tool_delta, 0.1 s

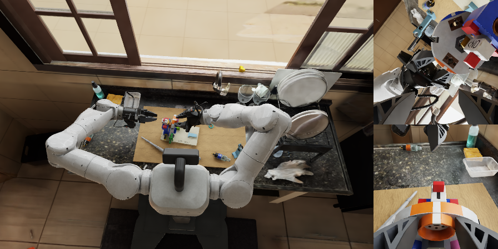R -41 1025 564, -86 48 16, 19 1 98, 34. L -159 979 564, 98 19 -4, -9 61 79, 55. Camera 1209, 1 88 47, 100 -1 0

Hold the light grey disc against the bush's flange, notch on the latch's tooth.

R496502504500500500466 L500500500500500500499
